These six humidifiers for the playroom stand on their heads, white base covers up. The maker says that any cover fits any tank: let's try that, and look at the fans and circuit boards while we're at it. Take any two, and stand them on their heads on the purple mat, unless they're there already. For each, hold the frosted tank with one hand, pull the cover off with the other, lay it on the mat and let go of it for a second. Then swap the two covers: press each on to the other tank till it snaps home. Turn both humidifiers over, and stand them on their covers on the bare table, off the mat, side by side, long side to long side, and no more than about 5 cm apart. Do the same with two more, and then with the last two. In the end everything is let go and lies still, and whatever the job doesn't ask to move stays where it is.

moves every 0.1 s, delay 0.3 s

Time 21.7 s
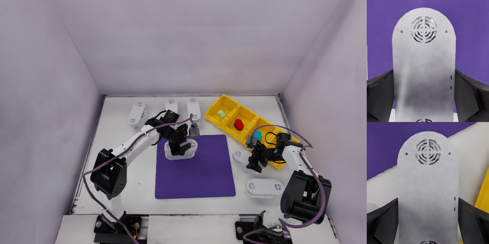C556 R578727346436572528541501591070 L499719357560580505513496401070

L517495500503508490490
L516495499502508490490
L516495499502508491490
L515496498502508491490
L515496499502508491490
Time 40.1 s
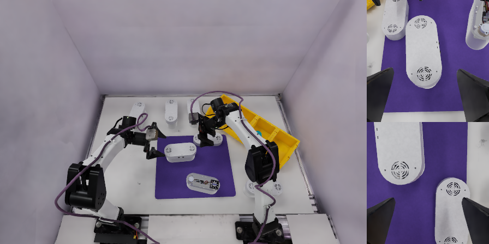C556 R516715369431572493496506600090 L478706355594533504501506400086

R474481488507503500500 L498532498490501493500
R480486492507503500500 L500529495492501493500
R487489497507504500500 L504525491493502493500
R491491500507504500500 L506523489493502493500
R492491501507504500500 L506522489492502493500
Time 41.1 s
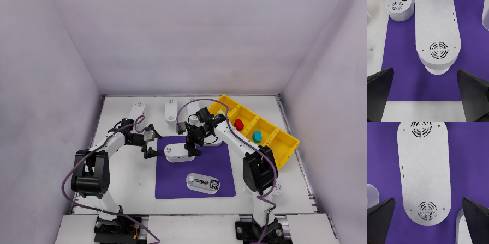C556 R503719359431572492497508600090 L473719360594534505503507400086

R494485501507502500500 L505516485489502493500
R495482503508502500500 L505512484489502493500
R497481503507502501500 L505509484489502493500
R498481503507502500500 L505507485489502493500
R498481502507502500500 L505507484488502493500
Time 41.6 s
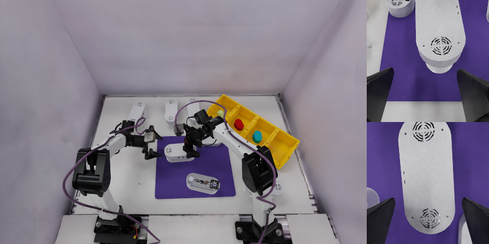C556 R501721358431572492497508600090 L473723360594534506504508400086

R498480503507502500500 L505507484488502493500
R498482502506501501500 L505507485489501494500
R499487502504501501500 L504504487491501495500
R500497502 L503500492495501497500
R500504501 L502497498
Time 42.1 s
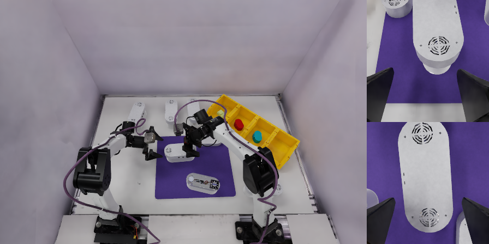C556 R501718358431572496498504600090 L474724359595532504503504400086

R501506500 L501498500
R500506500
R500505499 L500499502
R500505500 L500499503
R500505500 L500499503
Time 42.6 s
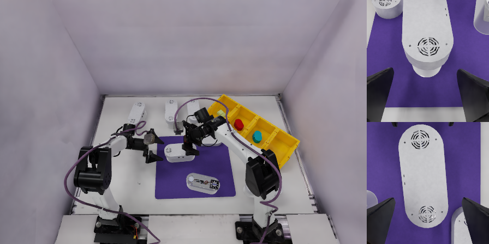C556 R500715359430572499499500600090 L474725356596528502503498400086

R500505500 L500499503
R500504499 L500498503
R500504500 L500498504
R500504500 L500499503
R500504500 L500499502
R500503500
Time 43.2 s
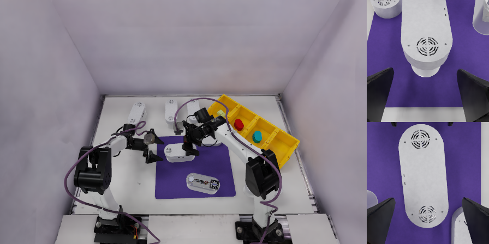C556 R500715359430572499499500600090 L474725356596528502503497400086

hold
hold
hold
L495501497500498500500
L492500495500496500500
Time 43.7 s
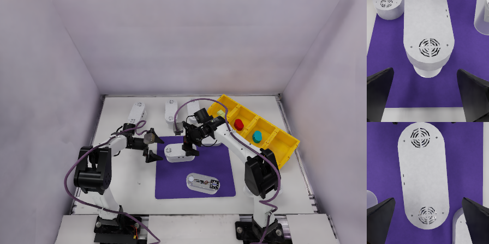C556 R500716359431572498499501600090 L474724357596528502502498400086

L490500493499495501500
L489499491500494501500
L489496493500494501500
L489496493501494501500
L489498494500494501500
L491500494500495501500
L493500495500496501500
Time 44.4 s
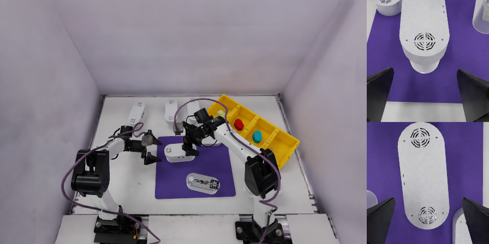C556 R500716359431572498499501600090 L472724355596528505506498400086

L495500497
L496500497
L496501497
L497501497
L497501498
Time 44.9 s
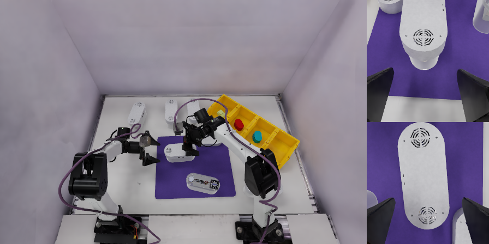C556 R500716359431572498499501600090 L470724354596527508509498400086

L498500500
hold
hold
hold
hold
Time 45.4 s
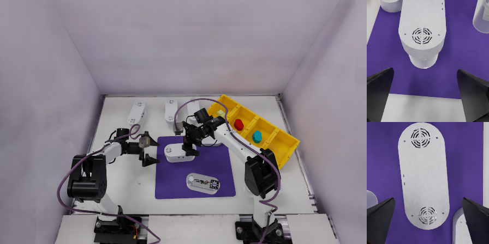C556 R500716359430572498499501600090 L470724353595528510511498401086

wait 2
R494502498500498500500 L509500509503500496500
R488505497500495500500 L517499519507499493500
R483508496500493500500 L523502518507499491500
R479511496500491500500 L528503514506501490500
R482515497501493500500 L529506509504502490500
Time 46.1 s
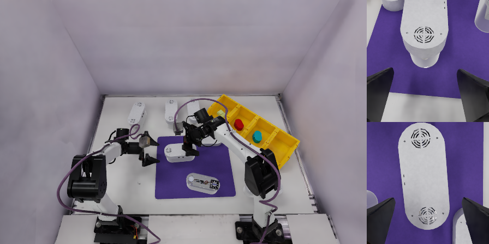C556 R500716359430572498498501600090 L470724354595528512513499401086

R488517499501496500500 L528505507503503490500
R492518501 L526508504502503491500
R493521503 L525511502501503492500
R494523501 L524512500501503493500
R495521500 L523511500501502494500
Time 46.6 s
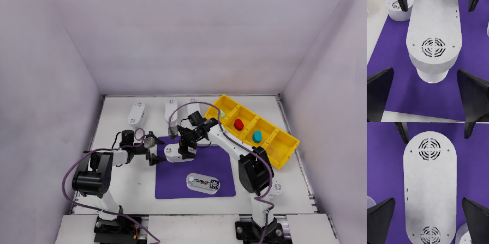C556 R495722357431572492491503600090 L477728358597519515515502401086

R495514500 L522510501502502495500
R496508501 L521510503503501496500
R497506501 L520516501501501498500
R498505501 L519521498498501499500
R499505500500500500492 L514518498
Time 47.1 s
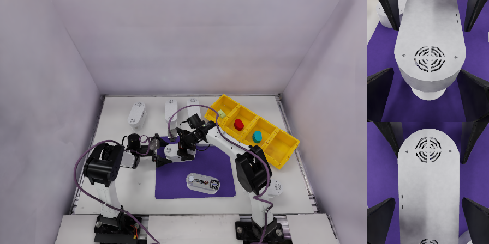C556 R494727357431572492491502600090 L484733357598513512513499401086

R499505499500500499492 L509513501
R499504499500500499460 L504507503
R500503499500500499460 L502504504
R500503499500500499460 L502504503
R500503500500500499460 L501504502
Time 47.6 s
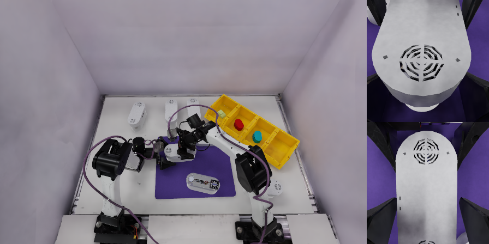C556 R493727357431572493490501600078 L489738356599512511511496401086

R500502500500500499460 L502504502501500500460
R500502500500500499460 L502504502501500500460
R500502500 L502504501501500500460
R500502500 L503504501501500500460
R500502500 L503504501501500500460
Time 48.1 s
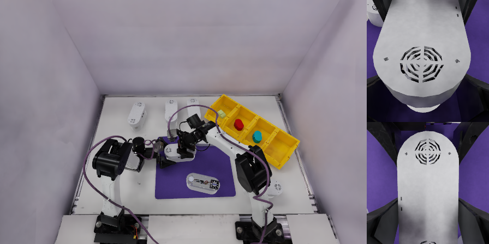C556 R493727357431572492490501600070 L489738356599511511511497401069

R500502500 L502504501500500500460
R500500500 L499510501497498501490
R500498500500500500490 L497516501494496503490
R499494500 L496519501492495504490
R499490500500500501490 L495523500490495505490
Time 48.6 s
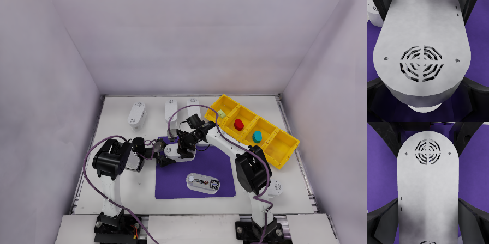C556 R493727357431572492490501600070 L489738356599511511511497401062

R499486500 L495525498489495505490
R498481500501500502490 L495527498488494505490
R498477500 L495526498488494505490
R498475500501500503490 L495527498488494505490
R497472500501500504490 L495527498488494505490
R497469500501500504490 L495525498489495505490
R497466500501500505490 L496524498490495505490
R496464500501500505490 L496523499490495504490
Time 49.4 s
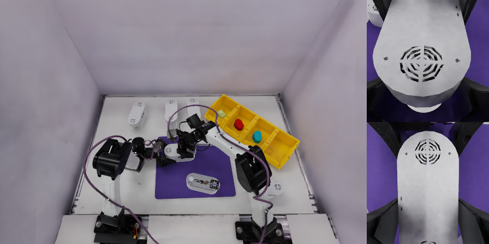C556 R493727357431572492490501600070 L489738356599511511511498401062

R496463500501500506490 L496523499490495504490
R496464500501500506490 L496523499490495504490
R496465500501500506490 L496523499490495505490
R496465500501500506490 L496523499490495505490
R496465501501500506490 L496523499490495505490
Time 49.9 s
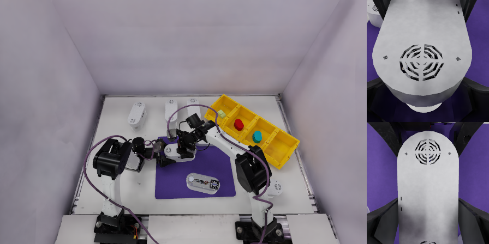C556 R493726357432572492490502600070 L489738356599511511511498401062

R495468501501500506490 L495522499490495505490
R499479499502500504490 L495522499490495505490
R501491499 L495522499490495504490
L495521499490495504490
R502507501 L495521499490495504490
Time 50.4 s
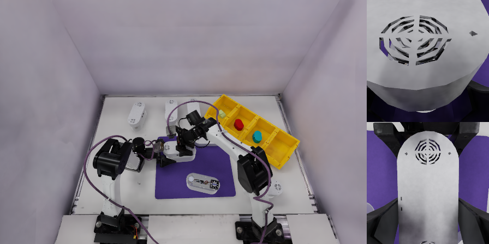C556 R492719357428569492490501599070 L489738356599511510511498401062

R502509501 L495522499490495504490
R502509501 L495521500490495504490
R502509501 L495521499490495504490
R502508501 L495522499490495504490
R501507502 L495522499490495504490
R500504503 L495521499490495504490
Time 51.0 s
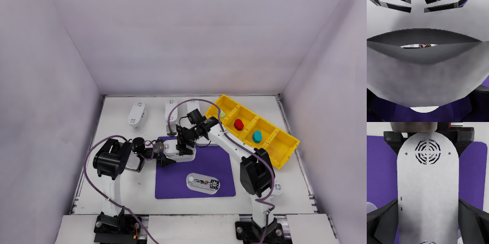C556 R492715356427568492489500599070 L489738356599511510511498401062

R500503503 L495522499490495504490
R501503503 L495522499490495504490
R501504502 L495522499490495504490
R501504501 L495522499490495505490
R501503501 L495522499490495505490
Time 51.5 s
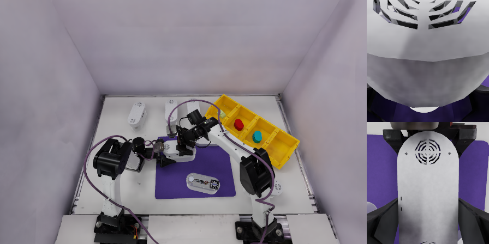C556 R492716356427568492489500599070 L489738356599511510511498401062

R500503500 L495522499490495504490
R500503500 L495521499490495504490
R500503500 L495521499490495504490
R500503500 L495522499490495504490
R500503500 L495521499490495504490
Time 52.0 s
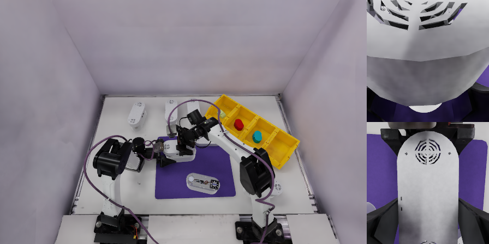C556 R492717357428569493490499599070 L489738356599511510511498401062

R513496501 L495521499490495504490
R526489502 L495522499490495504490
R538482499499498500490 L495522499490495504490
R546474494499496500490 L495522499490495504490
R546466486499494501490 L495522499490495505490
R531464482500493502490 L495522499490495505490
R528459478501492504490 L495522499490495504490
R529459477502491504490 L495521499490495504490
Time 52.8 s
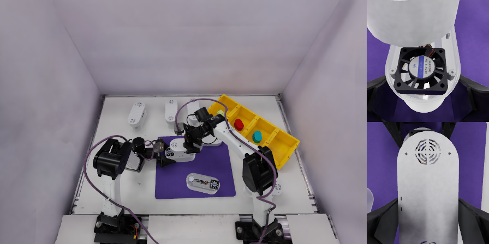C556 R503718360430571493492502600070 L489738356599511510511498401062

R535457476501491504490 L495521499490495504490
R529461480502493504490 L495522499490495504490
R530463479501493504490 L495521499490495504490
R531464477502492504490 L495521499490495504490
R537463476502491504490 L495522499490495504490
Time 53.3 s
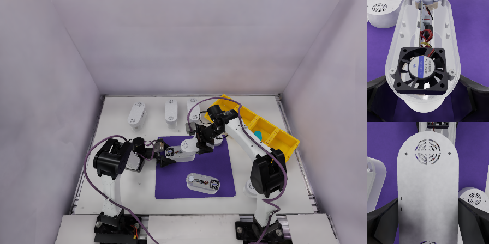C556 R516711356432572488486503599070 L489738356599511510511498401062

R529465479502493504490 L495522499490495504490
R526479479502493504490 L495522499490495504490
R522494478502492505490 L495522499490495505490
R524506477501491504490 L495522499490495505490
R521520479499492503490 L495522499490495504490
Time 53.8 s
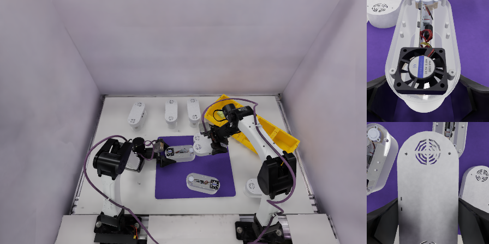C556 R530706353433573485480502598070 L489738356599511510511498401062

R512526485500492503490 L495521499490495504490
R504531488501492503490 L495521499490495504490
R500521493502494503490 L495521499490495504490
R499525497502494503490 L495522499490495504490
R498530499501494502490 L495521499490495504490
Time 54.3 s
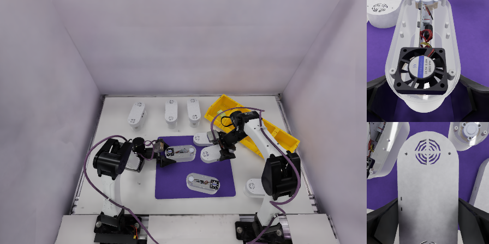C556 R537715348434572479473504596070 L489738356599511510511498401062

R499539497500494502490 L495522499490495504490
R499540497499495501490 L495522499490495505490
R499536497500495501490 L495522499490495505490
R499525499501497501490 L499510500495498502490
R499519498 L502498501500501500490
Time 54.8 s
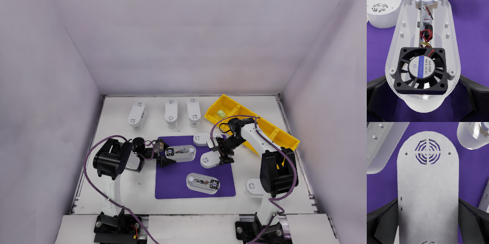C556 R538730347435572475466502594070 L489738356599511510511498401062

R499513497 L502498501
R499511496
R500509495 L501500501499500501526
R500508493497498500490 L501500502499500501526
R500506493497498500490 L501500501499500501525
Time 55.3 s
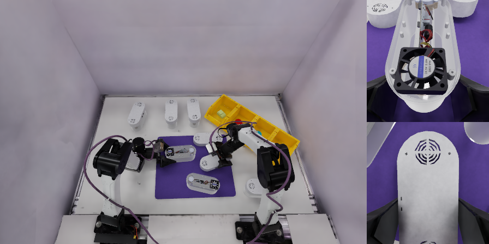C556 R537737348435572476465499594070 L489738356599511510511498401062

R500505492497499500490 L502497502
R500503492497499500490 L494488502503501502500
R500501491497499500490 L486480503504501504500
R500499492497499500514 L479474502504501506500
R500499491496499500513 L475472501504501506500
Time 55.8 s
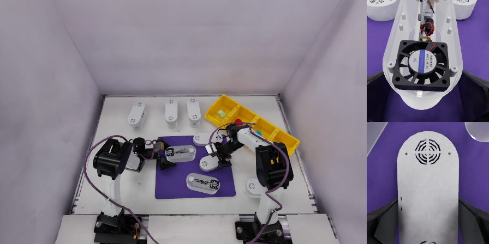C556 R537740348435572476464498593070 L489740355599513511512494401086

R500499491496499500513 L474477497501502507500
R500499491496499500500 L475483491498503507500
R500491492496499500500 L475483488496504508500
R500484493497499500500 L474480487497504507500
R500469497498501500500 L479480487497501502500
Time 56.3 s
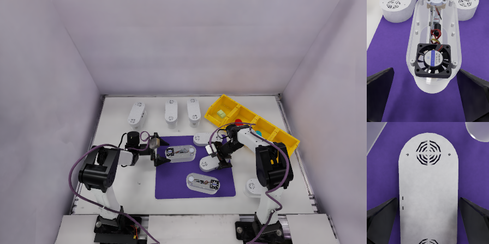C556 R537740348435572476464498593082 L481731358597521514515500401086

R499455501 L485483487497497496500
R498450504501502500500 L492488488497495493500
R495450518504505497508 L495489490498494490500
R494456529504509494508 L497485496500494489500
R493463537503511492506 L497480500502494488500
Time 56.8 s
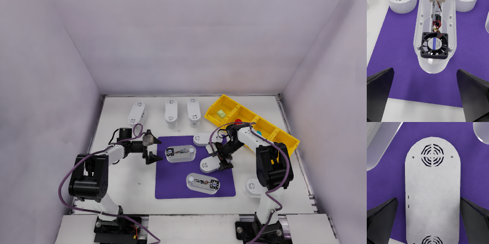C556 R538736346436571472464504593083 L472725357595528516517499401086

R492472541502513491500 L497476501503494488500
R493484542499514490500 L497475501504495488500
R494492541497514490500 L497476500504495488500
R494499543498515489500 L497476499504495489500
R495501541499514490500 L497477498504495489500
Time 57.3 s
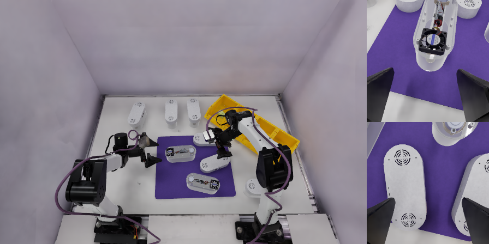C556 R535722358437576483472498596090 L470725355594521526528493404086

R495502536500513490500 L497478498504496490500
R496501530500511492500 L497481499504497492500
R498504521501510493500 L496484499503496493500
R499506514501509494500 L496488498501496493500
R499508511502508495500 L496492497500495494500
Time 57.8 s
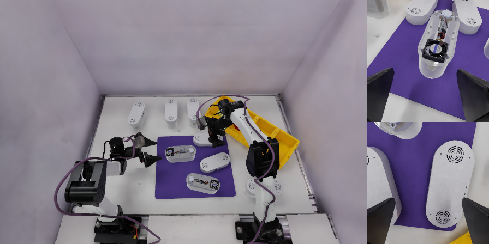C556 R532724374444582490485502599090 L469719356593511534535492407086

R498509512503506496500 L496494499500495495500
R497511512503506497500 L496495499500496495500
R498511511503505497500 L496496499500496496500
R498512511503505497500 L495497499500496496500
R497512511503505497500 L496497498500496496500
